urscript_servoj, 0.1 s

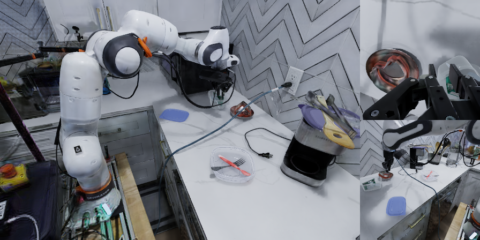R joints 3 16 8 -95 -2 125 -13, 691 138 145, 21 5 -98, -41 91 -4, 25. Camera 109 -551 589, 35 74 -57, 90 -44 -2
servoj([0.0595, 0.2803, 0.1476, -1.6517, -0.0380, 2.1847, -0.2301])
rq_move(182)

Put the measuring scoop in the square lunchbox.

servoj([0.0573, 0.4274, 0.1908, -1.4555, 0.0015, 2.1090, -0.3909])
rq_move(194)
